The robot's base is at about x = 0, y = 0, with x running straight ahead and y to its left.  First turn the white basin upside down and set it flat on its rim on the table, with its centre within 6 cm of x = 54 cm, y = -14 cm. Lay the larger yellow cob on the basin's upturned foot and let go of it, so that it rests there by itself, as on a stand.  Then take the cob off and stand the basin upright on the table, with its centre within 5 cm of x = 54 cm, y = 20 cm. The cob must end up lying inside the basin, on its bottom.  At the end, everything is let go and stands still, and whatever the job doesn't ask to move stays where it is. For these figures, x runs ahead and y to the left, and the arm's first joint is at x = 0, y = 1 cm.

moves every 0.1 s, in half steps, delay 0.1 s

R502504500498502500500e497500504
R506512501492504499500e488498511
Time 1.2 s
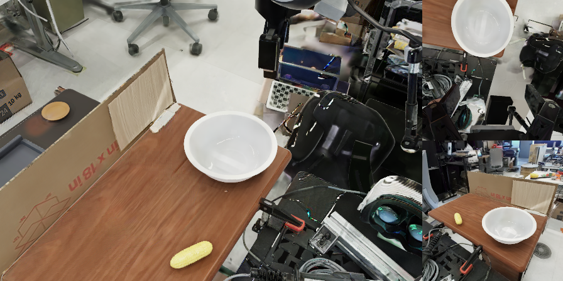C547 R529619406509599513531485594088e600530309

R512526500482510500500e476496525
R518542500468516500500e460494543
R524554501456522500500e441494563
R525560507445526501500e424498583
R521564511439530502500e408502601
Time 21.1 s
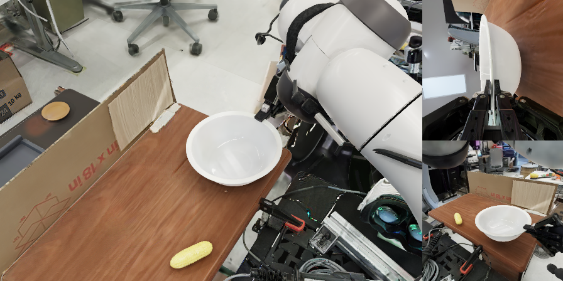C547 R526673427439526426518596519007e548597382

R459392486526518475494
R454420480530522470494
R451442475533524468494
R453456473533524466494
R457460476533524466494
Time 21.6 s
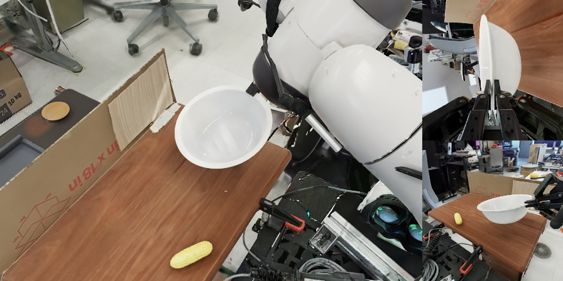C547 R520655427440550438538586533007e536578365

R459460478535524466494
R462458483535524466494
R462456485535524466494
R463456487535524466494
R475468493527516477494
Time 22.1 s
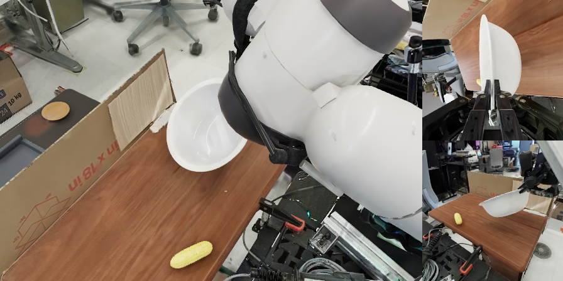C547 R512647423448575458562566542006e525568341

R488482500518510488494
R501494510511504495494
R509500519506504499494
R509498523
R503494523
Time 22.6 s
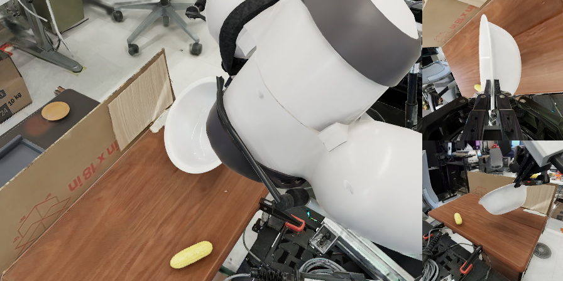C547 R510645420452581467569558543006e522566328

R498494518
R492492511
R491492509
R493492505
R495494503
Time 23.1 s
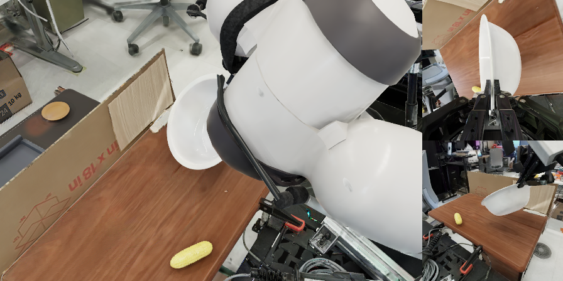C547 R510645422452582469570557544006e522566328

hold
hold
hold
hold
hold
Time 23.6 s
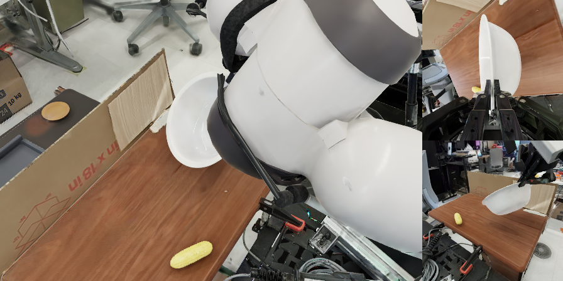C547 R510644422452582469569557545006e522566329

hold
R498502498
R498502498
R498502498
R498502498487518492494
R498502498476538485494
R498502498459568474494
R498502498446590466494
R498502498437606459494
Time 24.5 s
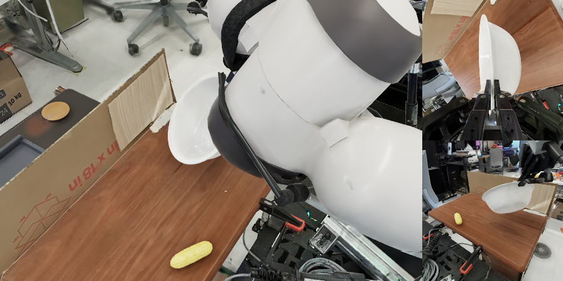C547 R510644423452582469580555522006e522565329

R498502498431616456494
R500504498428620454494
R502504498428622452494
R504504501426624450495
R504506501426624448500
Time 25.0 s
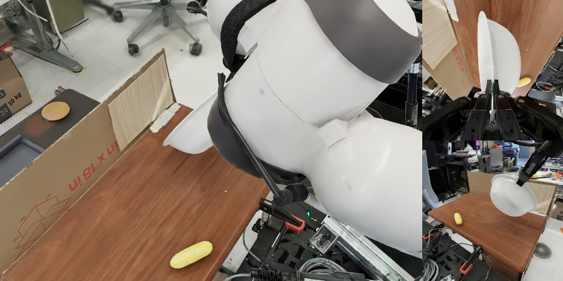C547 R509643422451581469578525442004e522566329

R504506499426624448500e470550500
R502504500426624448500
R504504501428622448500
R504504501428620450498
R504504501451586463498
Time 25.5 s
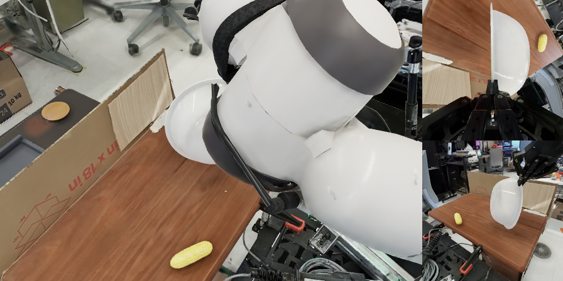C547 R509644422451581469513471405002e520569329

R502502500471550478498
R502502498485524488498
R502500498491512493498
R502500498495508493498
R502500500497506495498
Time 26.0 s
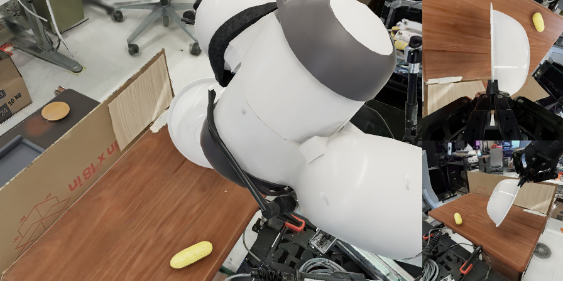C547 R510644422451582469484456412002e519571329

R500500500499504496498
hold
hold
hold
hold
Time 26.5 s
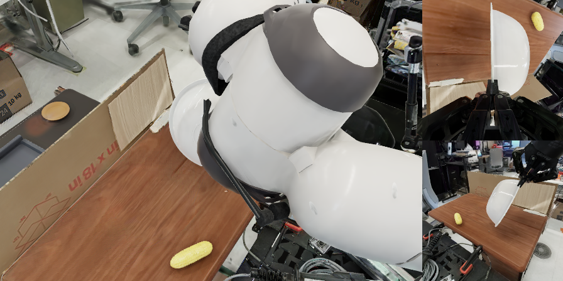C547 R510644422452582469480456412002e517574329

hold
R498496500
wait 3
R497508510488508502498
R497518520477514503498
R496530532465522503498
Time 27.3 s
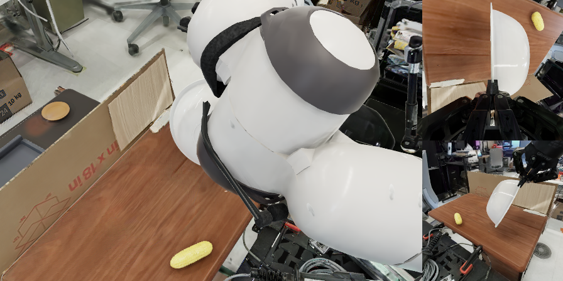C547 R510645422452582468479454414002e517575331

R496538542459526505498
R496540546455528506498
R494536548455528506498
R490534545455528506498
R486532543455528504498
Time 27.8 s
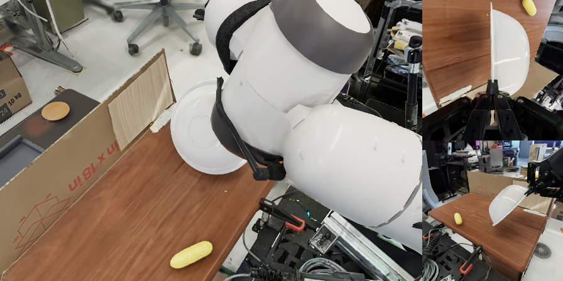C547 R510652430445573459465435432002e522578346

R486536541453526506498
R489540539453526506498
R497554536454526512498
R505568535455524516498
R517584526459520523498
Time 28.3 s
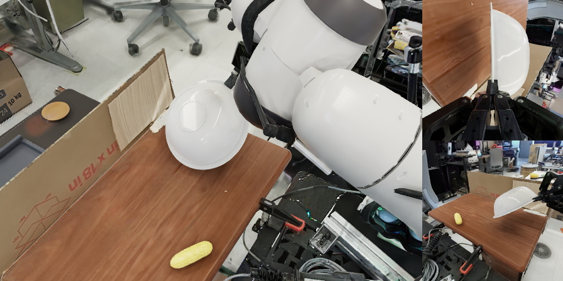C547 R509658437433557452459418459002e530582362

R526598518464518529498
R523584509472512525498
R525586505476512527498
R524588503476510529498
R514568500483506522498
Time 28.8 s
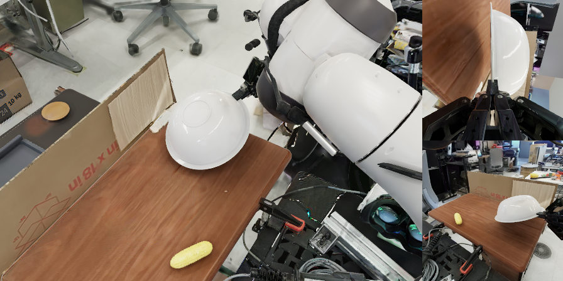C547 R514671441420535452471406481002e540592375

R516574500485504518498
R514578500490504515498
R510578497492502511498
R509580495495500507498
R509576493497498506498
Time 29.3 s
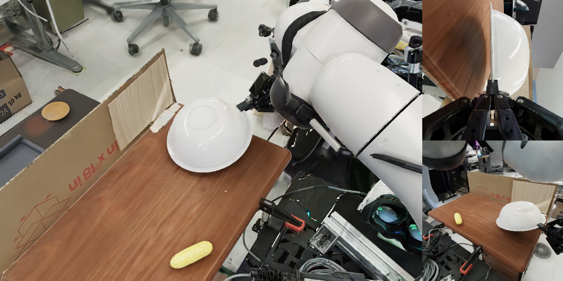C547 R516682442414523454480403489002e546601382

R507570495
R505556495
R505546495
R505542493
R505540493
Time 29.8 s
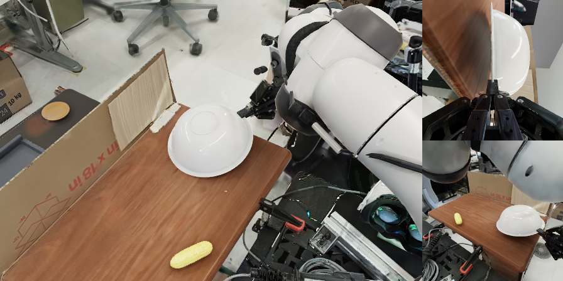C547 R517687443414520453482402490002e549606384

R505538491500500498514
R503530492500500498510
R501520496500500498508
R498506502
R497494506
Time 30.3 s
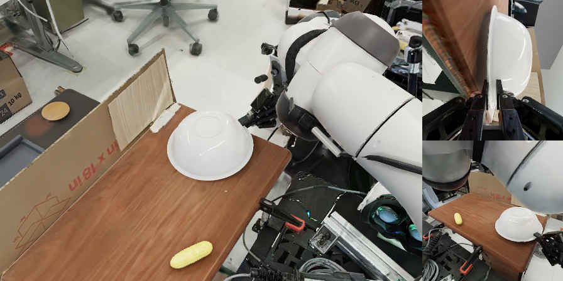C547 R518693441415520452482402490012e549609384

R499490508
R499490506
R501490504
R502490502
R502492502
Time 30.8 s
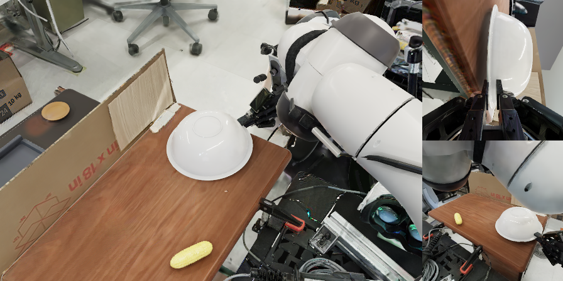C547 R518693442415521452482402490012e549610384

R500494500
R515492508
R530490514
R540464518503496490500
R546438520509492481500
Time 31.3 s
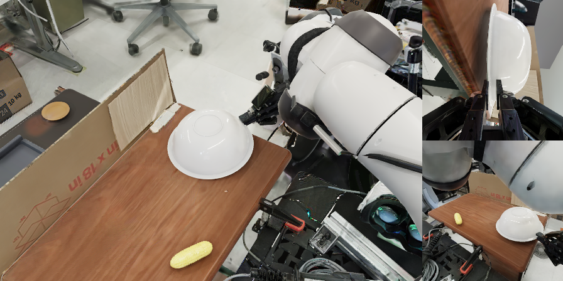C547 R519691443414521454482402489012e550608385

R533410511514484470500
R514392498517480464500
R493398481520480458513e429400440
R476410468522482459513e415402424
R469430461524486457520
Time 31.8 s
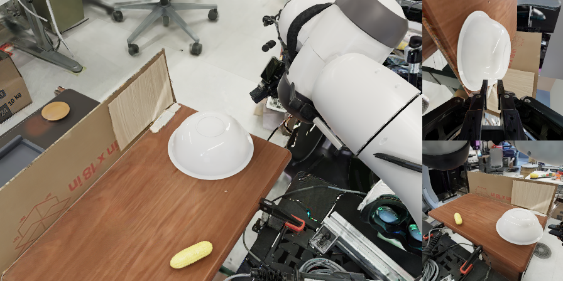C547 R525675448423541451467409477020e547598381

R469440461526488457510
R480466467518492468510
R492486473511496481500
R505502480503500490500
R514510488
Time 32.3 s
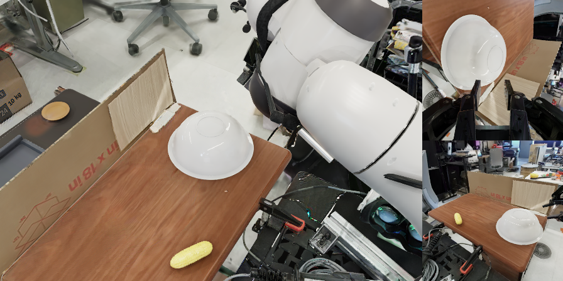C547 R518664444436561453452421463036e535586369

R515510490
R509506491
R503504492
R499502494
R499500496
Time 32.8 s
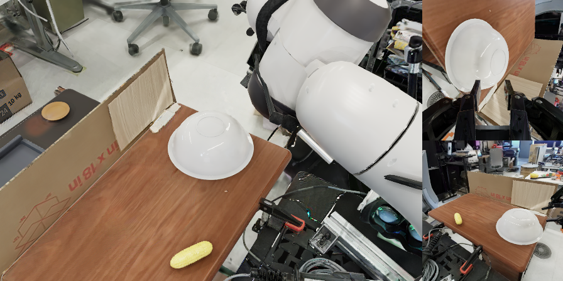C547 R520665443436561453450421465036e534586369

hold
hold
hold
hold
hold
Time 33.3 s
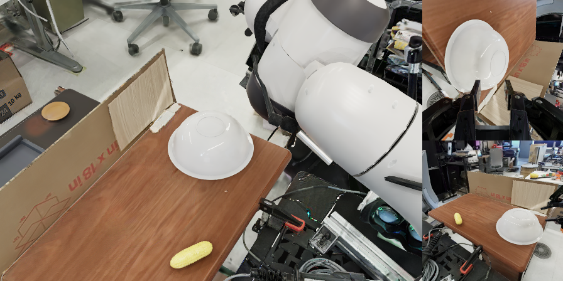C547 R520665443438562453450422463036e533586367

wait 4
R490498472508488499500
R481498445516476498500
R471498419523468495505
R462496406527464494505
R470496423523472495500
R472494424523472497500
